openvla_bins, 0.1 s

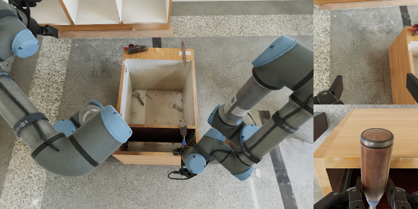R 151 246 1032, 0 6 100, -100 -3 0, 35. L -479 -299 823, 1 -7 100, 100 1 -1, 88. Camera 1065, 1 -40 -92

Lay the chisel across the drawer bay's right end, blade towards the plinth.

128 128 128 128 128 128 0 128 128 128 128 128 128 255
